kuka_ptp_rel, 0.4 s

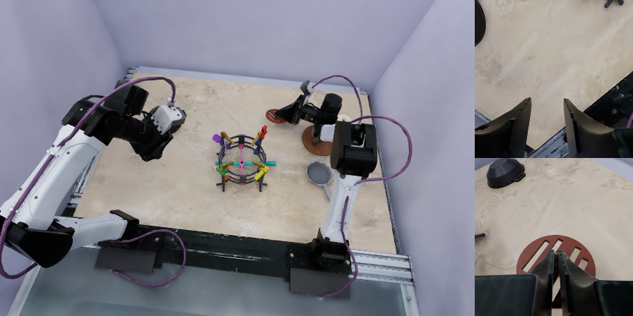R joints -1 133 79 45 -69 6, 519 -153 95, 38 92 -7, 89 -38 -26, 6. L joints -20 68 77 -72 9 29, 222 221 234, 36 -29 -89, -75 -66 -8, 38. Camera -118 -37 864, 47 3 -88, 10 -99 2

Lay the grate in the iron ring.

R: PTP_REL {A1 2.30, A2 -10.07, A3 4.67, A4 -28.38, A5 0.45, A6 10.45}
R: GRIP(0.0)
L: PTP_REL {A1 -11.78, A2 7.29, A3 12.45, A4 -1.65, A5 3.96, A6 17.71}
L: GRIP(38.3)
